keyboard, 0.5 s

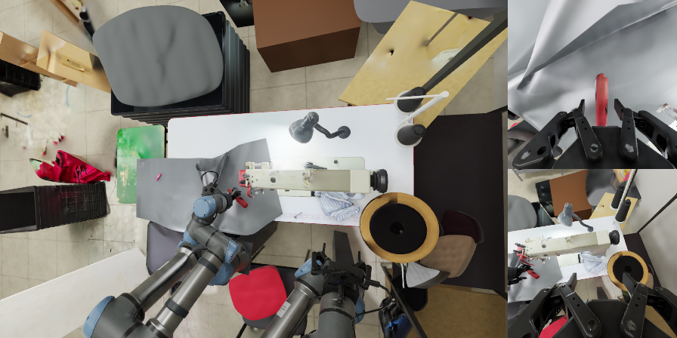R 25 761 -223, 7 88 47, 99 0 -16, 88. L -447 1134 -134, 0 100 0, 64 0 77, 62. Camera 1175, -29 96 1, 96 29 0

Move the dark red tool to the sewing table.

L> d6 f14 x1
